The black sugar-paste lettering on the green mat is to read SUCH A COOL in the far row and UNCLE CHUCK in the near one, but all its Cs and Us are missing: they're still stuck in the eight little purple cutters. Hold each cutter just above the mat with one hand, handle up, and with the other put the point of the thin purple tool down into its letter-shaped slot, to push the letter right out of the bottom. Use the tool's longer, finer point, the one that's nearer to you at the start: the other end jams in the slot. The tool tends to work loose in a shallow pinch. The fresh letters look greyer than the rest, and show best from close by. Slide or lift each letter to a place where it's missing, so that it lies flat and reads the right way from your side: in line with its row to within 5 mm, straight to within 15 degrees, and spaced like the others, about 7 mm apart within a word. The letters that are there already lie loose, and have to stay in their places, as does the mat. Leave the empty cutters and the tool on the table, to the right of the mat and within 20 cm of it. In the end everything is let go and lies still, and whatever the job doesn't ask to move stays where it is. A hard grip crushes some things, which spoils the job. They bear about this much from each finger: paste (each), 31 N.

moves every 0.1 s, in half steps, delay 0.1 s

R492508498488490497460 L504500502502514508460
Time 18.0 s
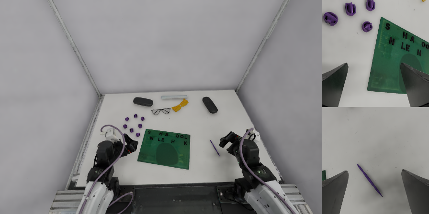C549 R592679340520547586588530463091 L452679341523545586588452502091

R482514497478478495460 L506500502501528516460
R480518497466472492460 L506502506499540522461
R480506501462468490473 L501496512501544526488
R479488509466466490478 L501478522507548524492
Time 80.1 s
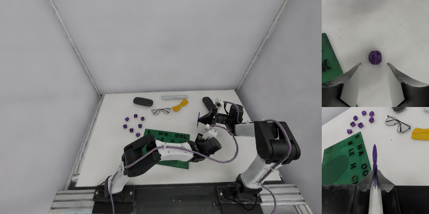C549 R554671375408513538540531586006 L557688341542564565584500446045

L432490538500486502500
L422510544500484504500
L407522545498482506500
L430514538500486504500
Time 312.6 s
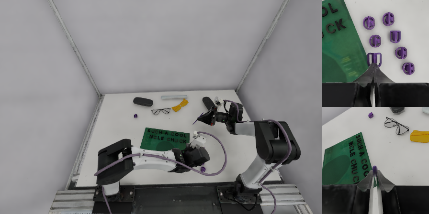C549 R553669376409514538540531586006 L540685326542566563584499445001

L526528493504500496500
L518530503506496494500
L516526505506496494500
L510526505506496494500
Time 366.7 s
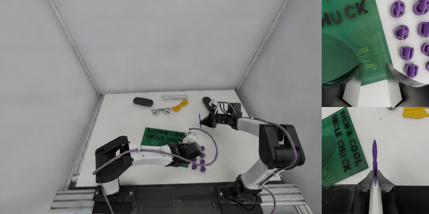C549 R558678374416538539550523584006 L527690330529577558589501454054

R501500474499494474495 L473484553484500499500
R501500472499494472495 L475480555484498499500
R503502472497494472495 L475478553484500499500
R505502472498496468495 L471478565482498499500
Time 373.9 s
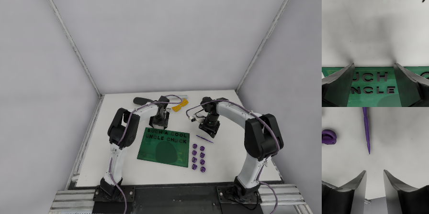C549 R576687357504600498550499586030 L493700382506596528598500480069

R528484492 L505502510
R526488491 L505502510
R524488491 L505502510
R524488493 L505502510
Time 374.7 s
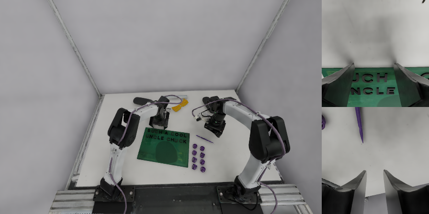C549 R583685356504600499550499587030 L493701382506596528598500480069

R506492494 L506502508
R506492494 L506502508
R504490496 L506502508
R504492496 L506502508
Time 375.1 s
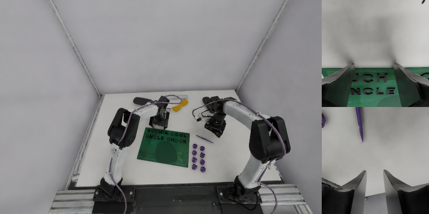C549 R583685356504600499549499587030 L493701382506596529598500480069

R502494498 L506502508
L504502508
L504502508
L504502508
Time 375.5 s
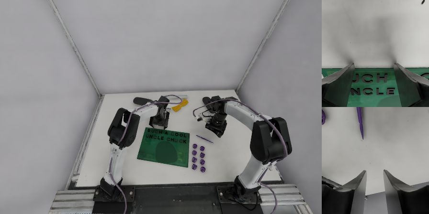C549 R584684355504600499549499587030 L493701382506596529598500480069

L504502506
L504502506
L506502500
L506500494
L509500488
L509500484
L509500484
L509498478
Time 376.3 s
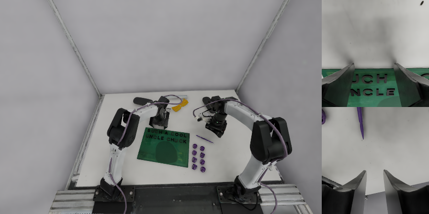C549 R584684355504600499549499587030 L493701383506595531598500480069

L509498472
L509498474
L509498474
L509498474
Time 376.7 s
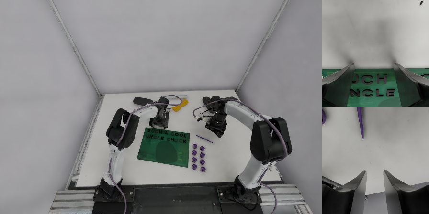C549 R584684355504600499549499587030 L493701383507594533598500481069

L509498474
L509498474
L509498474
L509498474
L509498474
L509498474
L510498470
L512498467
L512498467
L512498469494500502500
L510498468494500502500
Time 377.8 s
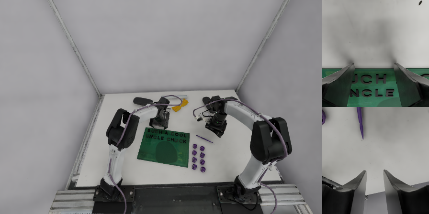C549 R584683356504600499549499587030 L494701382506594534598500481069

L508498470492500502500
L506498470492500502500
L505498472492502502500
L505498472492502502500
L503498472492502502500
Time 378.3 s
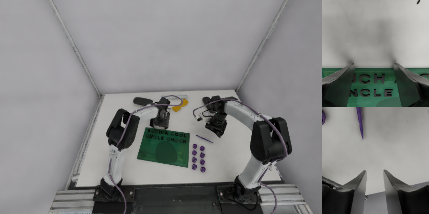C549 R584683356504600499549499587030 L495701382506594534598500481069

L501498474492500502500
L501498474492500502500
L501498474492500502500
L501498472494500502500
L501498472494502502500
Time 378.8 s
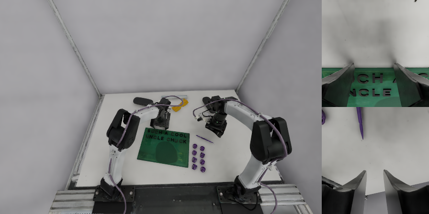C549 R584684356504600499549499587030 L495701381506594533598500481069

L499498478
L497498488
L494498494
L494498494
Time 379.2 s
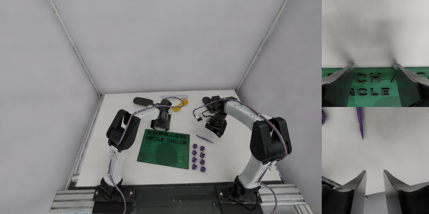C549 R584684356504600499549499587030 L496701378506595532598500481069

L494498494
L494498494
L496498496
L496498498
L498498500
hold
L498498502
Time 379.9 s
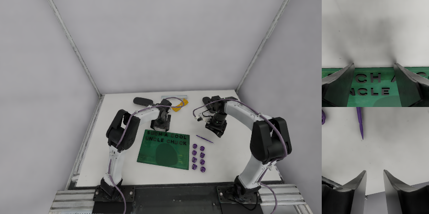C549 R584684356504600499549499587030 L496701377506595531598500481069

L498498504
L498498504
L495488516
L493480528
L492460530
L498440530
L504428540508498496500
L506424542512498495500
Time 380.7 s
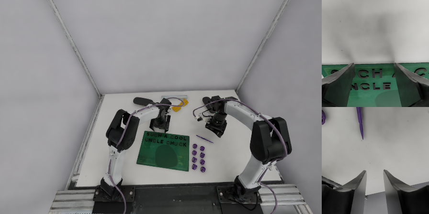C549 R584684356504600499549499587030 L494698375504597525598501479069

L506436542514498495500
L504448542514498495500
L506454544516498493500
L507454548518498493500
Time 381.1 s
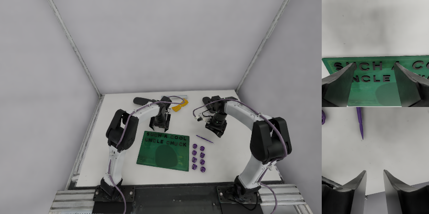C549 R584684356504600499549499587030 L494695374503597522598502479069

L509456553521496491500
L509454553521496491500
L509458551521496491500
L510468537516498493500
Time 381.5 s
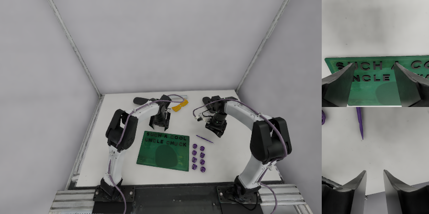C549 R584684356504600499549499587030 L494693377504597524598500480069

L509482524512500497500
L507494512506500498500
L504502506
L500506502
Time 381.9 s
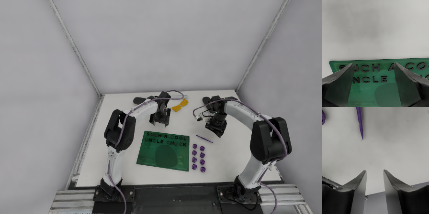C549 R584684356504600499549499587030 L495689380508595530598498480069

L500506500
L498506500
L498506500
L498506500
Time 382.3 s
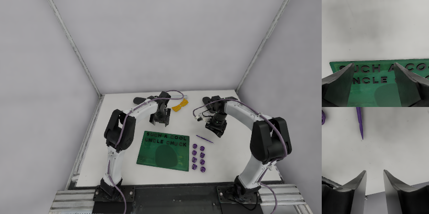C549 R584684356504600499549499587030 L495689380507595530598499481069

L500506498
L500506498
L500506498
L498506498
L498506498
L500506498
L500506498
L500506498
L498506498
R516500493 L498506498482500505500
R533498486 L498506496466502506500
R560496473 L499508490451502509500
R578494460 L486514469439502511500
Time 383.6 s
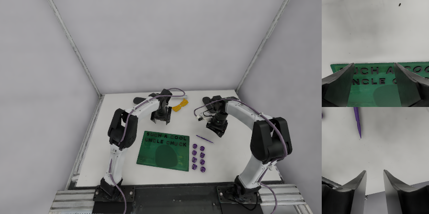C549 R586684356504600499550499587030 L497688385506596528598499481069

R566492457 L477516451441502511500
R566490457500492500500 L477510441455540514500
R568492456500490500500 L479504439469576514500
R569496452498490500500 L485498449479594511500
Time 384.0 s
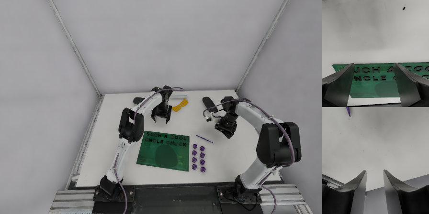C549 R597682352504600500552498586030 L496690386502599511597500476069

R575494450498492500500 L494496466485620509500
R571494452498490500500 L502500470490644507500
R563496453496490500500 L505500472492664508500
R552498455496490502500 L505504472491674510500
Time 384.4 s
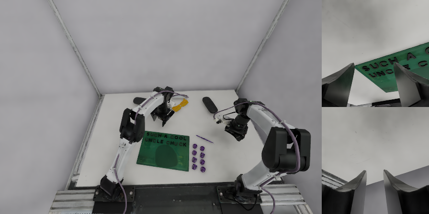C549 R609681348504600501552497585030 L494689384501600507572504431069

R528500463496490502500 L528502459496638496462
R508502468494490502500 L559488453501598480462
R495504474494492502500 L572474456506560468471
R491504474494494502500 L583468446506542464500
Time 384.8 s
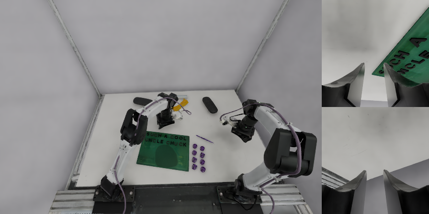C549 R616681346504600501551497586030 L497694380501600502519501402034

R491504474494494502500 L582474430502534466500
R491504474494496502500 L579484414496532468500
R493502478496496502500 L564488425493526474500
R495500486 L564488421493524474500
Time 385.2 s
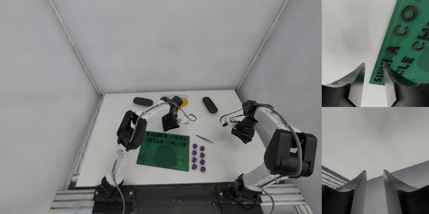C549 R615681344504600500550498587030 L507692372514599503503503400033

R496500492 L562486419495524474500
R496502498 L563488407493526474500
L554484421493522478500
L554486429495520478500
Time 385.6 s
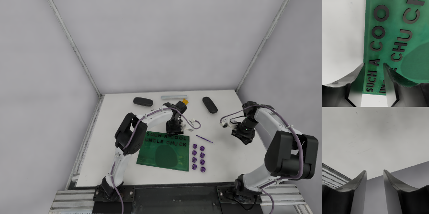C549 R615681342504600499549499587030 L514692363521598501494502400033

L541494436495518480500
L534500434493516484500
L527496441493514486500
L522500457493510488500
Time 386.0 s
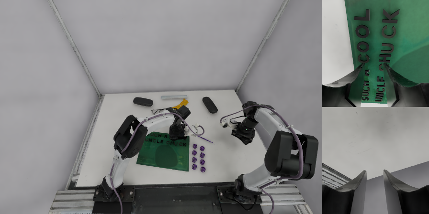C549 R615681342504600499549499587030 L519693357527596499487503401033

L512506467493508490500
L504510470492506492500
L502512468492506494500
L500512468490506493500
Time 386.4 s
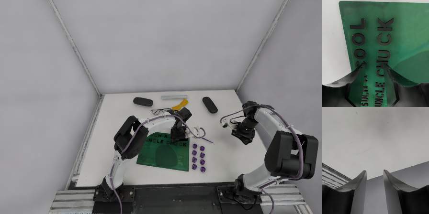C549 R615681342504600499549499587030 L521695356529596499485504401033

L500512468490506495500
L500514468490506495500
L498516466490506497500
L496516466490506497500
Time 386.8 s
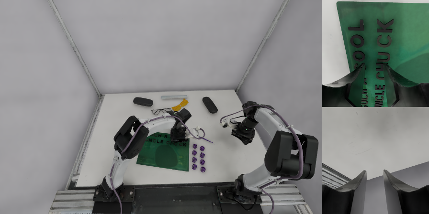C549 R615681342504600499549499587030 L521697356529596500485504401033

L498512468490506497500
L498510468490506497500
L498506468490506497500
L498508468490506497500
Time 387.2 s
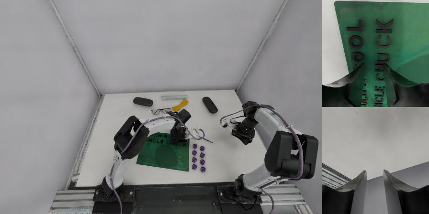C549 R615681342504600499549499587030 L521697355529596500485504401033

L498508468488506497500
L498504470490504497500
L503496480494504498500
L503492486
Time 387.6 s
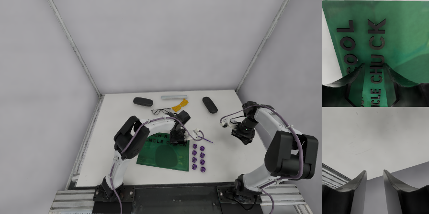C549 R615681342504600499549499587030 L520700353529596495484500401033

L504488494
L500490500
L498492502
L496496502
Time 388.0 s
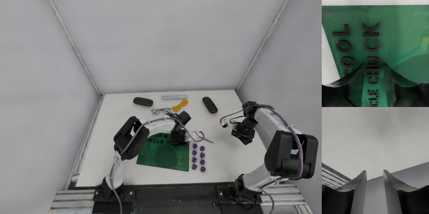C549 R615681342504600499549499587030 L521699351531595494483500401033

L496500502
L496500500
hold
hold
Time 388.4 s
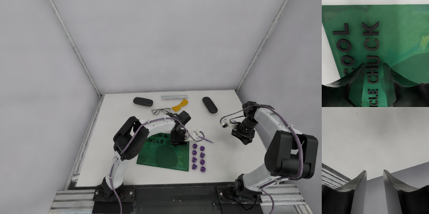C549 R615681343504600499549499587030 L521698351530595494483499401033

hold
hold
hold
L500500504
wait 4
L500504504
L500508504
L502512506
L502516506
L502516506
L502514506
L502514506
L500514506
L500514504
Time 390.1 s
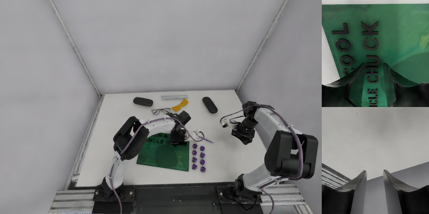C549 R615681343504600499549499587030 L521698351530595494483499401033

L498514504
L496516500
L494516498
L494516496
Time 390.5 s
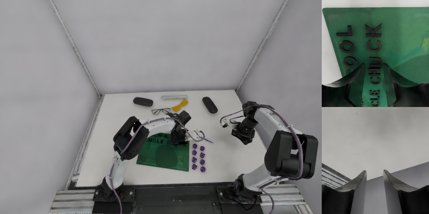C549 R615681343504600499549499587030 L522699352532595495483501401033

L492512496
L494508496
L496502498
L498502498
